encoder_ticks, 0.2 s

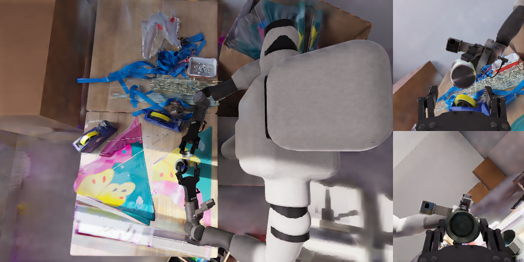R joints -14 17 -25 -90 46 9 60, 264 53 303, 24 94 26, 74 0 -68, 54. L joints 14 41 17 -85 -30 -63 -64, 260 115 296, 14 -98 14, -81 -19 -55, 72. Camera 226 105 1126, 0 -17 -99, -100 -2 0
1888,2245,1762,1025,2567,2153,2733,54,2206,2512,2245,1080,1704,1328,1317,72

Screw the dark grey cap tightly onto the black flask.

1889,2245,1762,1024,2567,2154,2732,13,2214,2490,2237,1058,1746,1349,1337,72
